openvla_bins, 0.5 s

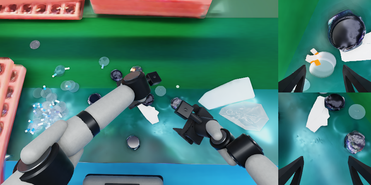R 143 98 726, -50 -5 86, 53 -80 27, 67. L -26 21 804, 2 32 95, 47 83 -29, 55. Camera 794, -2 -32 -95

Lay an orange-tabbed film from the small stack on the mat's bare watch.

128 128 128 128 128 128 195 126 129 131 128 128 128 158
